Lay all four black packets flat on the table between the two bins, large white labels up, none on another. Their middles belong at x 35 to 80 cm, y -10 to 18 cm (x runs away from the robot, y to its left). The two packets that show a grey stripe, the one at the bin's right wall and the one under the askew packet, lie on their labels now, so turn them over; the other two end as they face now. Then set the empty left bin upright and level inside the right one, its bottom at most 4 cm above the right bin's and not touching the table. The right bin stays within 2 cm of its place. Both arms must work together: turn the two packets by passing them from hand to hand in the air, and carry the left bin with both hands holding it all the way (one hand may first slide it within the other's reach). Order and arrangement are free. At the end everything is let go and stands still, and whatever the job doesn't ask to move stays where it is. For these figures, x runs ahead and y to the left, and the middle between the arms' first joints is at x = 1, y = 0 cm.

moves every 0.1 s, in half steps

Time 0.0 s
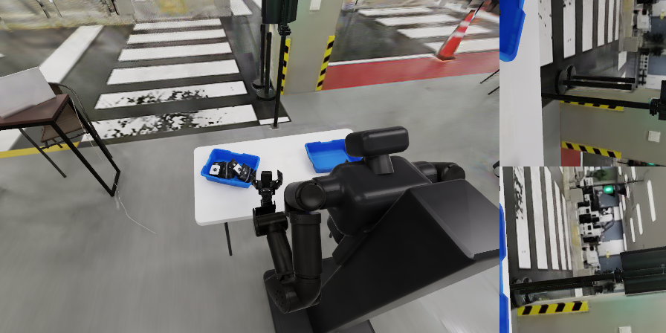C548 R639712465472501596595510528104e663693321 L521705435505519598600493496104e541686290

L480508504487506505460
L459518509471512510460
L438510515464516516460e359512548
L430512517459516517469e339508572
L424514516457518521485
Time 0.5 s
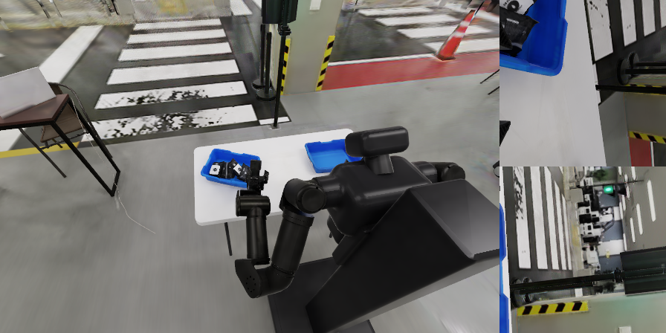C548 R639712465472501596595510528104e663693321 L510713436514550585599499485057e513687302

L424510520459518519493
L422514520459516517500
L422512520459518517500
L426518517457520517500
L426522516457520519500
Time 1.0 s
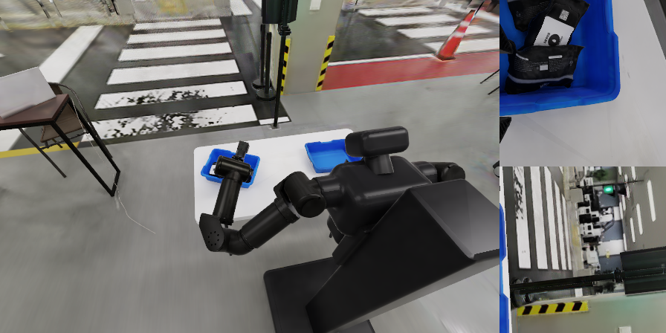C548 R639712465472501596595510528104e663693321 L491718439516581556594504467053e480673329

L429524513461524520500e410348586
L431524510461530520500e434350585
L430526506465534519500
L430526506468540521500e492468571
L430520506474546522500e499488555
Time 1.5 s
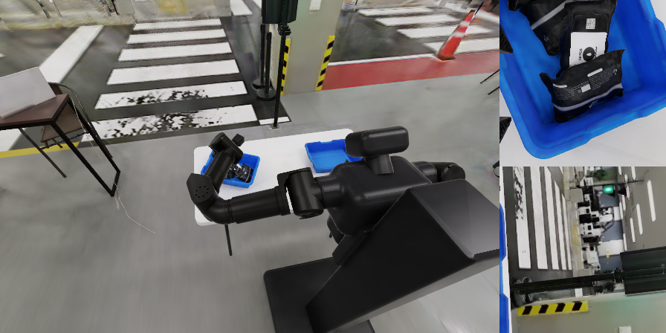C548 R639712465472501596595510528104e663693321 L476723442514595526579505439053e468651347

L440518508480550521500
L457516507489548517500
L468514505494548511500
L472510502500548508500
L474508503502548508500
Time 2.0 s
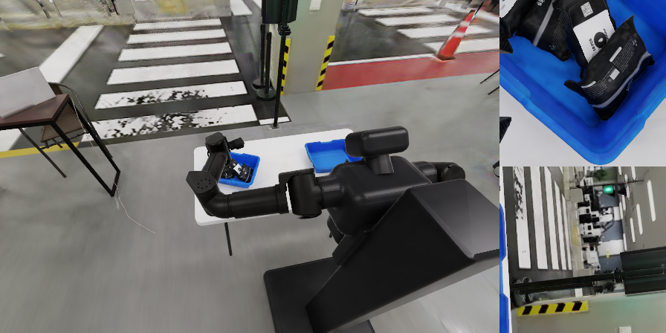C548 R639712465472501596595510528104e663693321 L468727444511598514542508409053e469651352

L476506501502548508500
L478506503503548505500
L480506502503550505500
L478506503503550505500
L480506504505544505500
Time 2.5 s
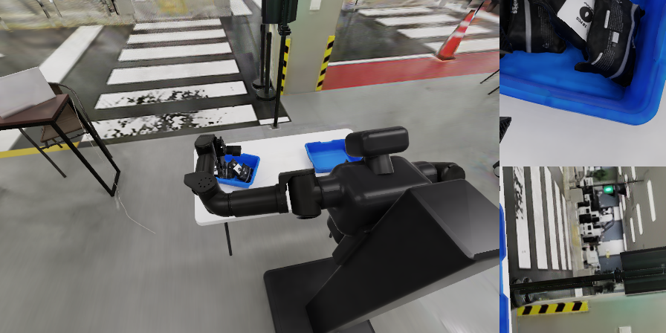C548 R639712465472501596595510528104e663693321 L464728444512599512500512401053e469652355

L480506504505540505500
L486504503503530504500
L490502502500520502500
L494500501500510502500
hold
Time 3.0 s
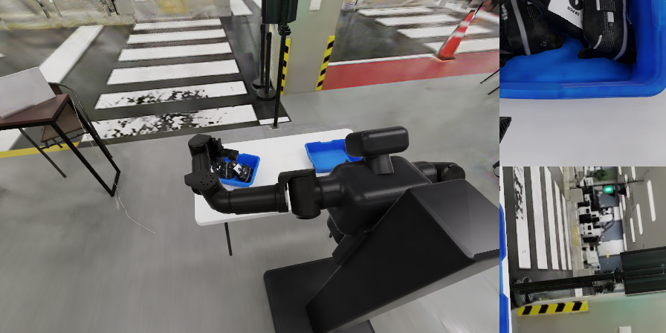C548 R639712465472501596595510528104e663693321 L461729445512599511475514404053e470654359

hold
hold
L504534499
L509568496
L513582493498498498500
L509574496
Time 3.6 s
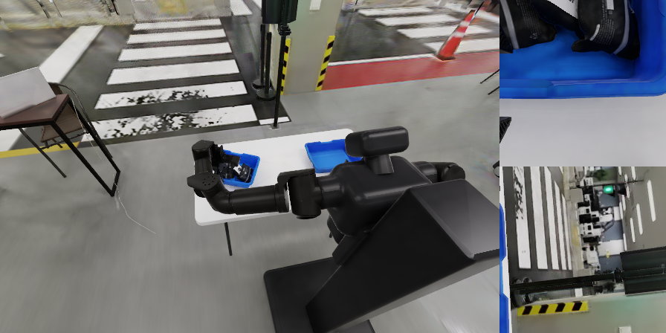C548 R639712465472501596595510528104e663693321 L462741445512599512476515404053e472657361

L506554501
L506542499
L504524499498500500467
L502514498498500500467
L502508500500500500461
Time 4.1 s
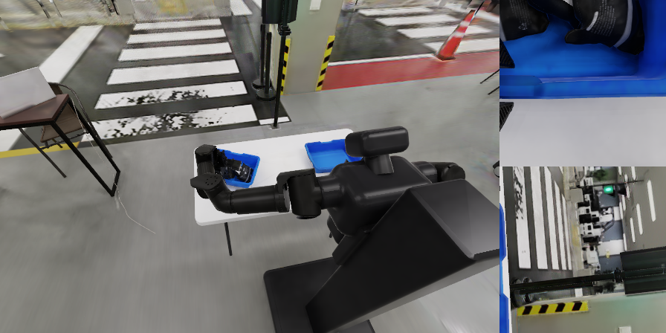C548 R639712465472501596595510528104e663693321 L463748445512599511476514404024e473661363

L500506500500500500477
L502504500500500500488
L504504497500500500492
L517504494500492500492
L529504490498484500492
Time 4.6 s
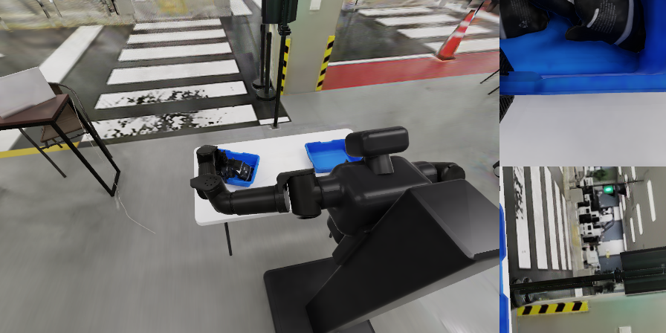C548 R639712465472501596595510528104e663693321 L465748446511599513481515403015e473660360

L550506484498474498490
L563504477498466498490
L572504473498464500490
L574506474498464498490
L576506474498464498490
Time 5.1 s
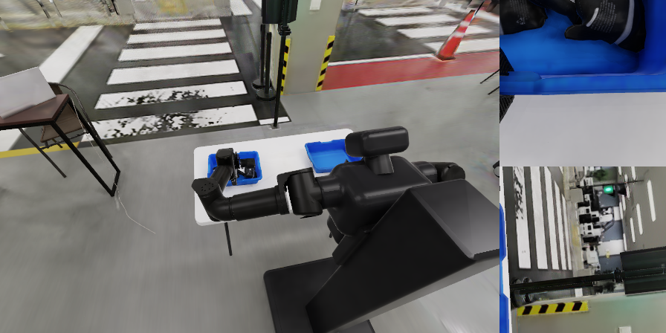C548 R639712465472501596595510528104e663693321 L479748442506599516514515402015e471659352

L574504474498464498490
L574504474500466498490e513534493
L573504479500466498490e518544500
L559504481499474496490
L546506484497482496490
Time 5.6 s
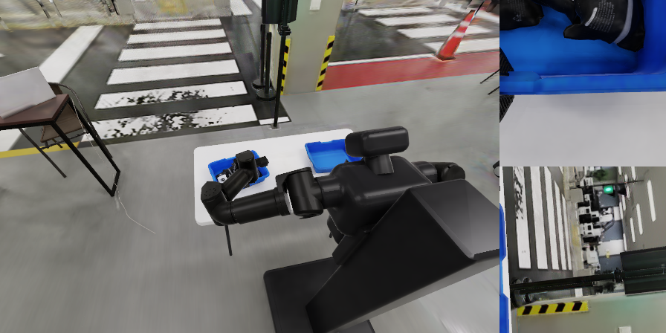C548 R639712465472501596595510528104e663693321 L494748438501598518542515410015e473665351

L526506488498490498490
L515506493
L509504492
L507504494
L507506494
L507506494
L507504494
L507504494
L505504495
L505504495
L505504495
L505504495
L505504495
L505504495
L505504495
L505504495
L505504495
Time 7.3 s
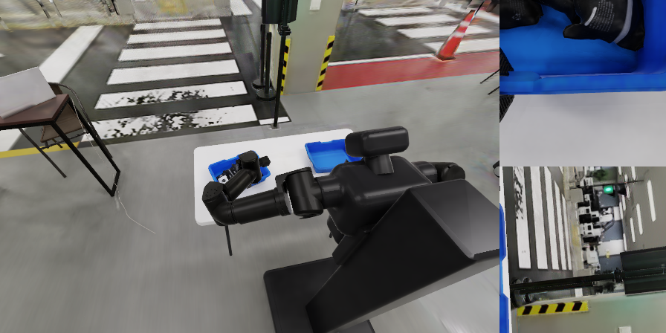C548 R639712465472501596595510528104e663693321 L495748438501598518544515412015e474667352

L505504495498502498532
L505506495498502498532
L500500498500500500527
L491490506502498502510
L490460502502500502509
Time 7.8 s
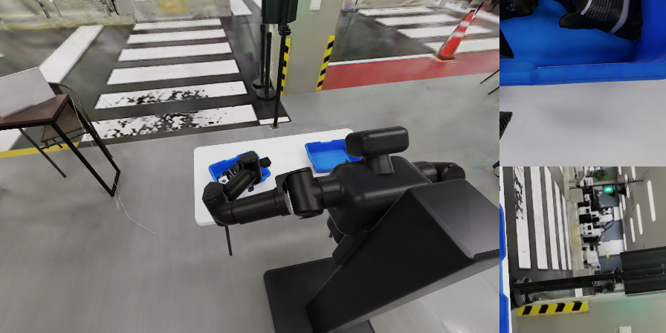C548 R639712465472501596595510528104e663693321 L497749436502599515544513411045e474667352

L490432500502502502507
L479422525504510499540
L471430547504518497538
L448448582503528495529
L437464607504538491512
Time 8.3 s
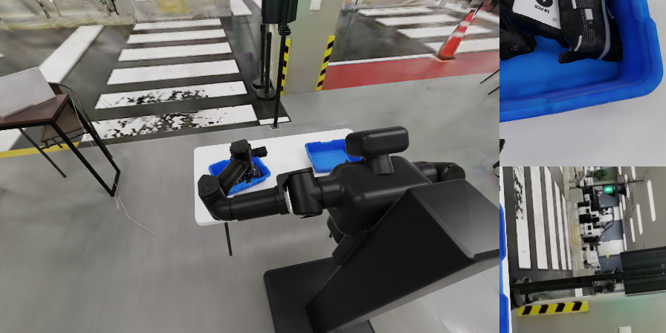C548 R639712465472501596595510528104e663693321 L494735443509599514530511405086e472661354

L433476612504538491500
L436478605502534491500
L451482580503524493500
L459482560504514497500
L476490530502506500500
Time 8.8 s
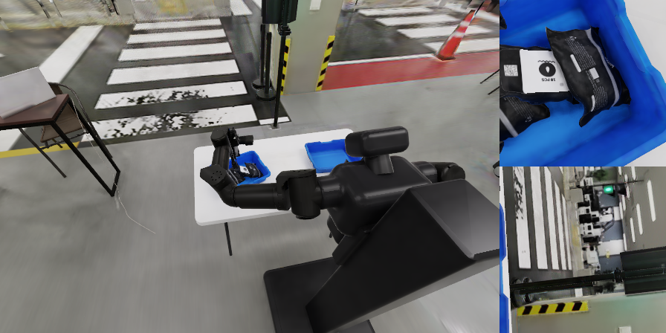C548 R639712465472501596595510528104e663693321 L482731464520597511503510401088e478663373

L488492513
L493496504
L493494504
L495494503
L495494503
L495496503
L495496503
L498498500
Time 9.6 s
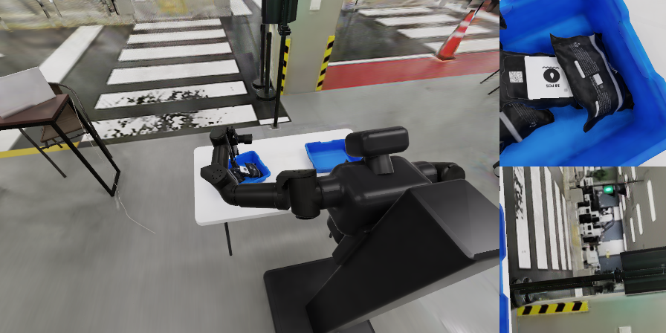C548 R639712465472501596595510528104e663693321 L481730466520597511503511401088e479663375

hold
hold
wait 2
L502542508500502500500
L503582516500504500500
L513598512
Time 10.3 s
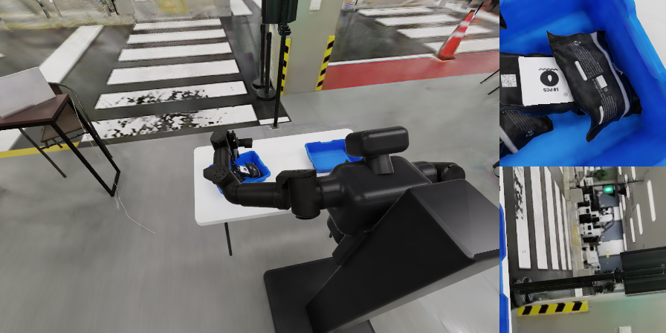C548 R639712465472501596595510528104e663693321 L482741468520597512501512401088e482666378

L514588509
L513564505
L511546502
L507532503
L509528502
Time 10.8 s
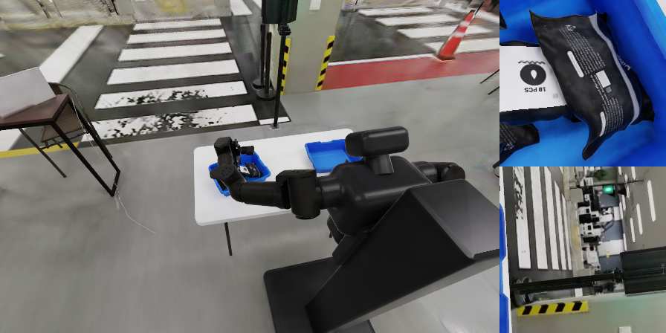C548 R639712465472501596595510528104e663693321 L484754469520597511501511401088e487670383

L505512503500502500478
L502500502500502500478
L500492502500500500466
L502492502500500500477
L502494502500500500484
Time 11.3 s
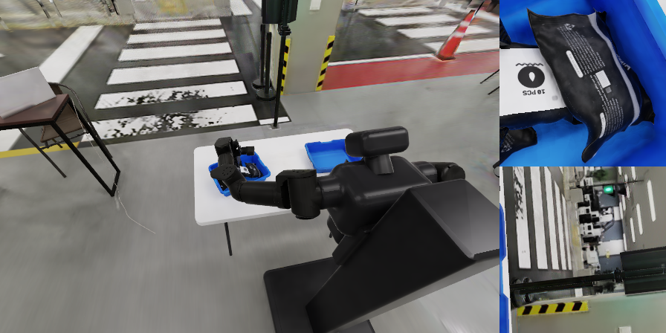C548 R639712465472501596595510528104e663693321 L484754470520597511501511401065e487670383

L502494502500500500486
L485482499500500500486
L469468498500500500486
L466442495
L476426491
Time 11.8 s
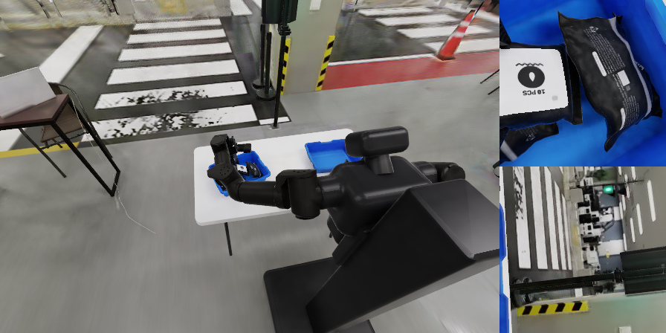C548 R639712465472501596595510528104e663693321 L480749468520598510501510400065e485667382

L509414486
L537408480
L545422482
L536440486
L519472492
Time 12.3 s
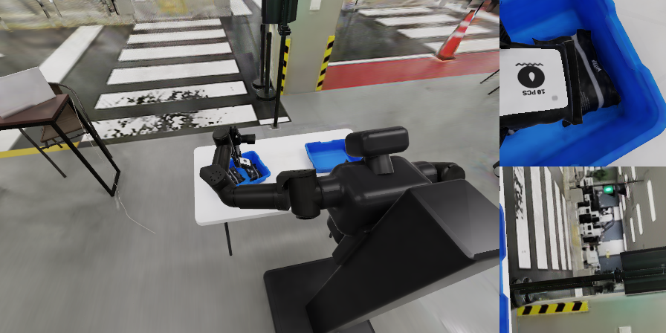C548 R639712465472501596595510528104e663693321 L485728464520597511501511401065e477663372

L508490498
hold
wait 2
L512502508510490490490
L520502516518480480490
L524502515523474475490
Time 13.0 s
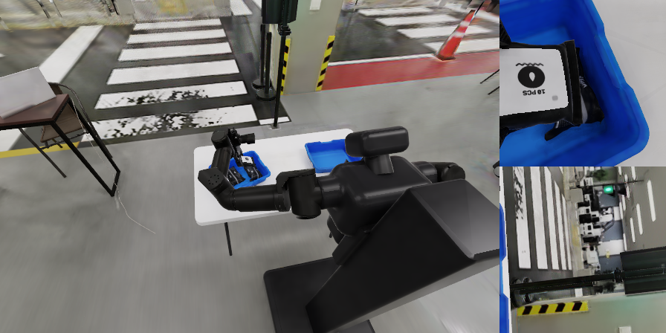C548 R639712465472501596595510528104e663693321 L488728466526595519509518402065e476663369

L529502521529470473490
L530504518529468472490
L534504517529468472490
L532504518529468472490
L532504516528468470490
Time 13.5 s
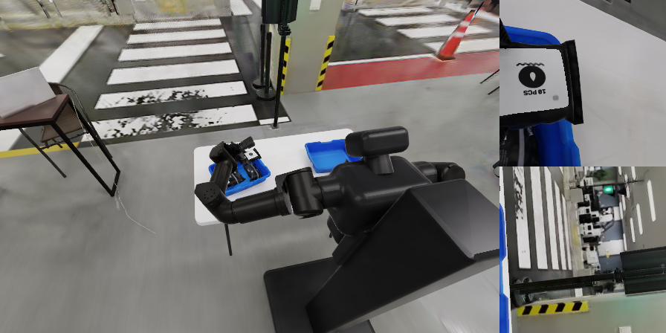C548 R639712465472501596595510528104e663693321 L496727473538573557547538421065e475667353

L530504518527466472490
L533506520527466472490
L544504524525464472490
L544508526521462473490
L554502532517460476490e556578486
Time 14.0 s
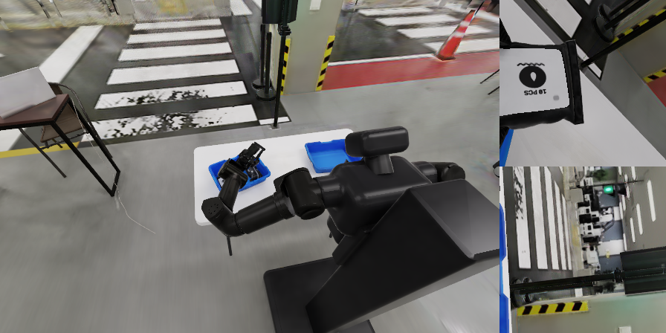C548 R639712465472501596595510528104e663693321 L504728480527549583579538452065e481678346

L556504535514454477490e571588497
L566500543507452482490
L569502547495452487490
L578492553486456491490
L577490555477458497490
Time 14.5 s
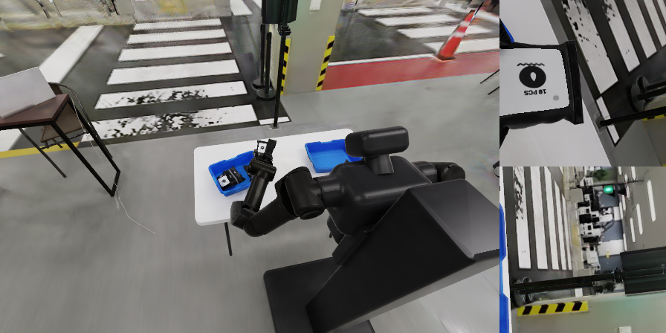C548 R639712465472501596595510528104e663693321 L518732490492552585595529492065e504697358

L573488556471464500490
L571492555465468501490
L564518554471460498490
L566538554483454495490
L556584535494458493490e537466558
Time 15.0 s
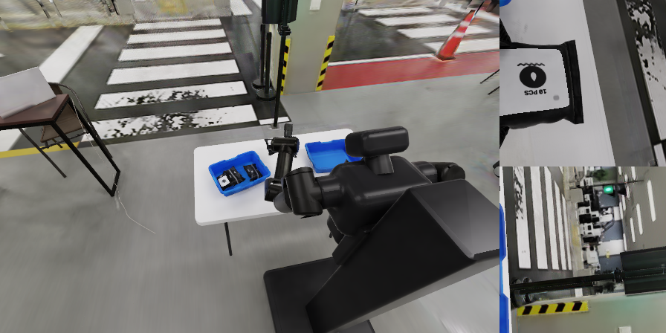C548 R639712465472501596595510528104e663693321 L535736503466569564594527521065e535696388

L535602530505458495490e508472537
L520606510502476498490
L507584503500492502490
L500552502
L502534500
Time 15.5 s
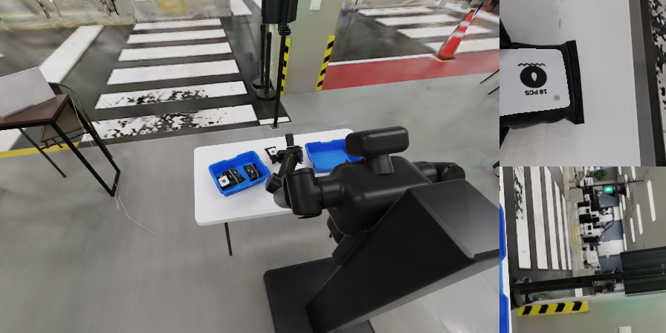C548 R639712465472501596595510528104e663693321 L538757505458568559590525536065e537693393

L503512504e492492510
L503502504e491492508
L499496504
hold
hold
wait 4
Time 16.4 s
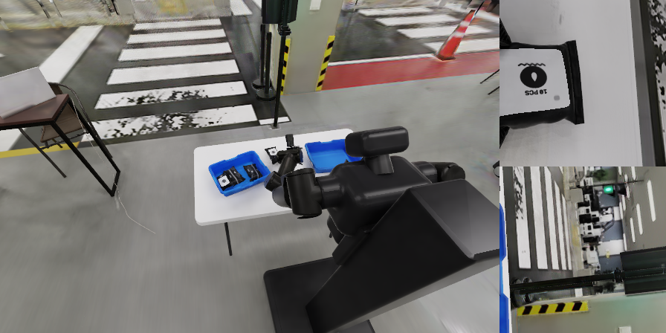C548 R639712465472501596595510528104e663693321 L539758506458568560590525536065e536692394

L500498500500500500519
L500498500500500500519
L513478483500500500515
L525458464500500500506e469512480
L536442448e461518469
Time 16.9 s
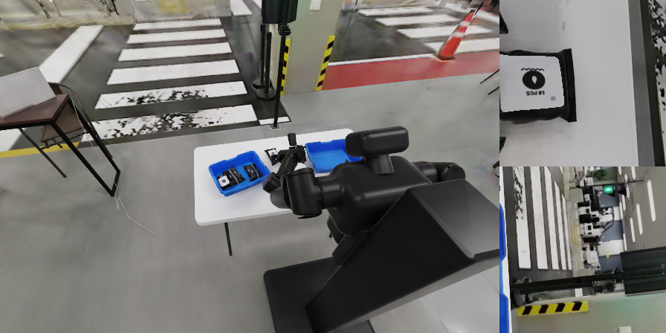C548 R639712465472501596595510528104e663693321 L541752501457568559590525537083e533693391

L534432438500502498500
L515442446502502491500
L484456454503500487500
L441468453502496481500
L422468451501496475500
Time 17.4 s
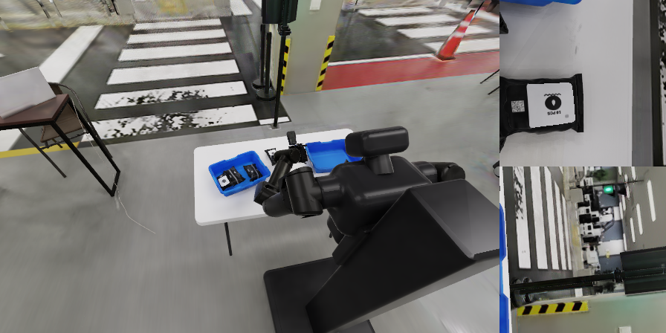C548 R639712465472501596595510528104e663693321 L539739488465572560592514537083e522698380

L396474444496494470500e411498437
L392480441493494465500e414490438
L383488441488492464500
L385496438484492461500
L396504444480494463500
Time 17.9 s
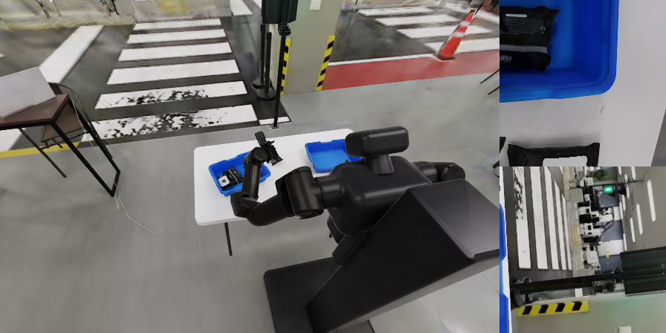C548 R639712465472501596595510528104e663693321 L513736473489586550591488541083e502694368

L404508451479494468500
L432508467484494475500
L448506478488494484500
L479506488494500491500
L489500496e485488497
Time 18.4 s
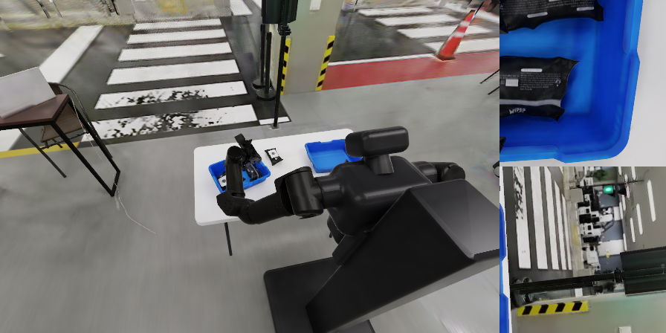C548 R639712465472501596595510528104e663693321 L500738466503592540586477545083e493688367

Le491492496
hold
hold
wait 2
R479498498490492510495 L504532522502502500500
R460496496480484521495 L505566546502506498500
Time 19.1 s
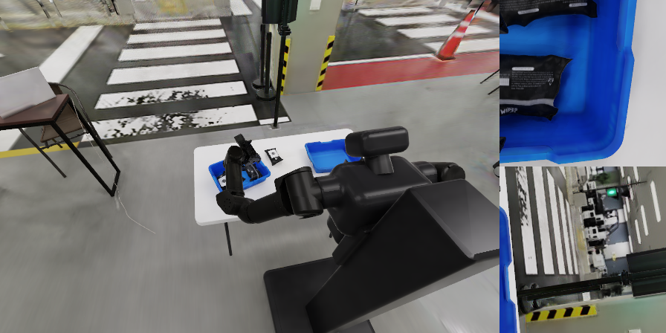C548 R637713465468505595594518530102e665693322 L500742470504591542587476543083e493687368

R443486493473476526495e572490514 L509584545497504496500
R437486493470472531500e590494528 L505580542498502498500
R433486492471470528500 L503562524
R438488495469474529500 L500544508
R440482498470474531500e555510558 L499532504
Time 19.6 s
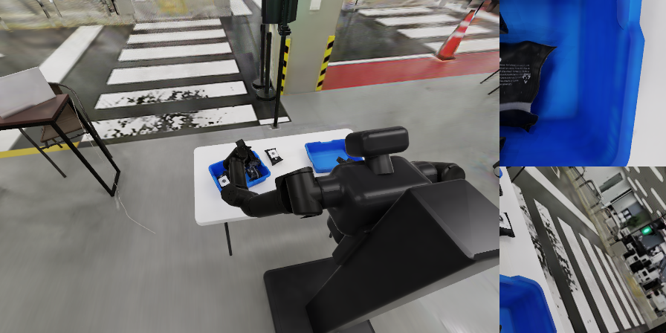C548 R620711463443518580574554540098e678693329 L501757477506591541587475542083e497687375

R440482498472474530500e559512569 L500532502
R440490498471472528500 L500516502500500500488
R440492496469474529500 L500504500500500500487
R443490502469474529500 L502498498500500500473
R443492500470474531500 L501500496500500500479
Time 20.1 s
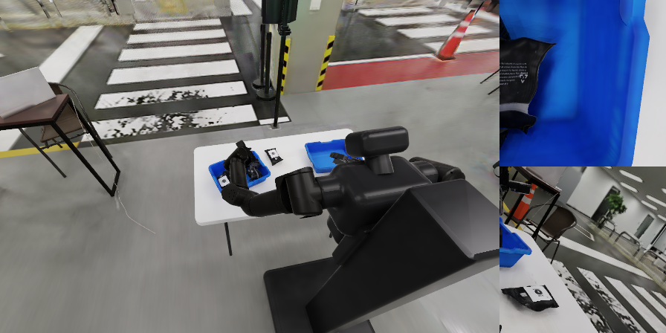C548 R604708460420518558544583535098e685698347 L501759478506591541587475542071e497687376

R443494502470474531500 L499500496498500500484
R438496499468474531500e500516580 L497500496498500500484
R438494499468474531500 L497472486498500500484
R438496497467472529500 L497446476
R442496498469474527500 L492410473
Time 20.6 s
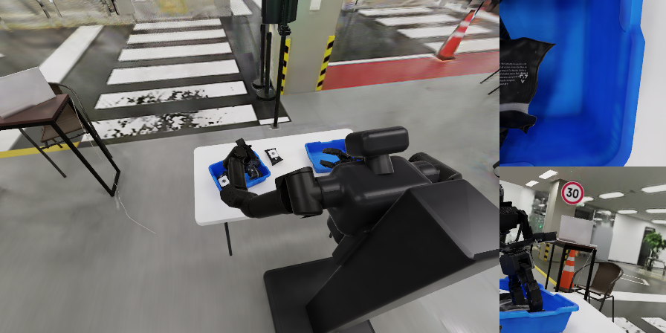C548 R589705459406506535513598517098e684702365 L501753475506591540588476542071e496687374

R447496499473478526500 L492390469
R459500498480482521500 L494398479
R469500498484488513500 L495418485
R486500501493494506500 L498460490
R494502499 L498486498
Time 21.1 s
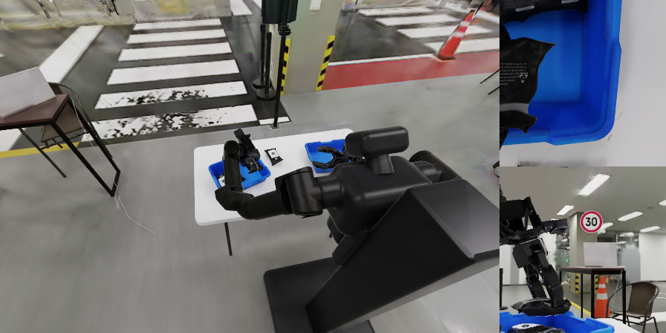C548 R581705458402496521496600501098e680703376 L500732469506591540588476542071e492685371

hold
hold
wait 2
L523492501512496487490
L548482504521494475490
L568476504526496466490
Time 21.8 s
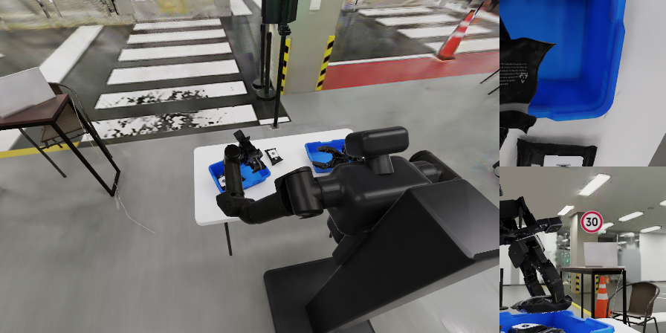C548 R580705458402496521496600501098e680703377 L507729470516585550583461540071e494689366

L579470506529496461490
L580468504528498457490
L580470502527500455490e537536453
L578470504525500454490
L580472504521504455490
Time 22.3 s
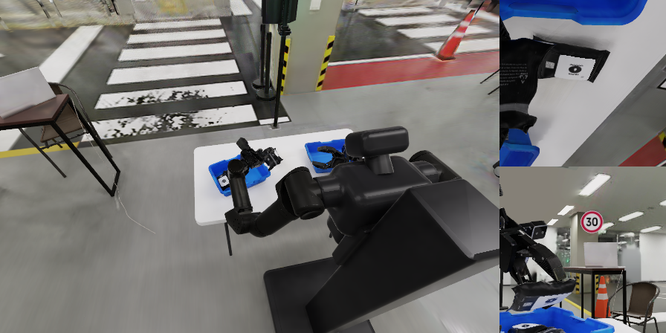C548 R580705458402496521496600501098e680703377 L529720472546557568559423525071e504698356

L580470504521508453490
L578470504519510453490
L578474504515512454490
L578472504515514452490
L577470504513518452490
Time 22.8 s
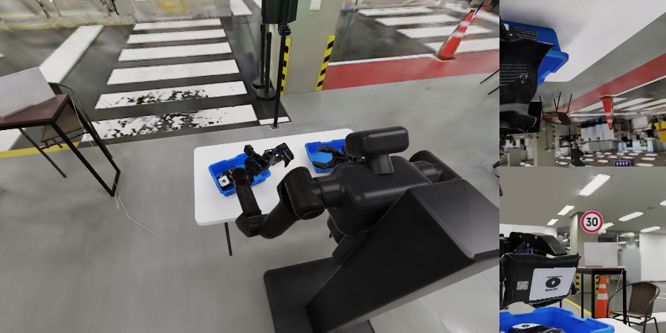C548 R580705458402496521496600501098e680703377 L549711473571520568522403506071e513703357

L577472506511520455490e500494531
L569472508510520459490e489488537
L562484503507520466490
L546486503505516474490
L535488503504512481490
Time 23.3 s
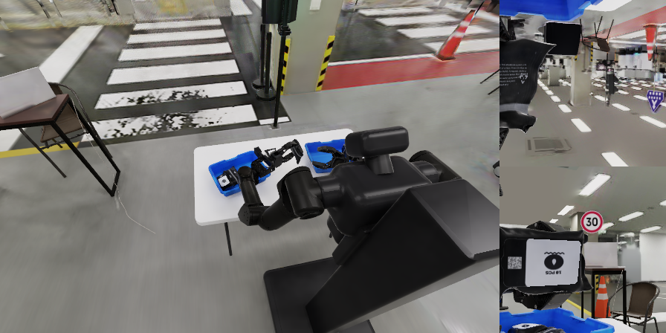C548 R580705458402496521496600501098e680703377 L564705474582490556490401497071e513701366

L517492503502506489490e487488517
L509500502e485492505
hold
hold
hold
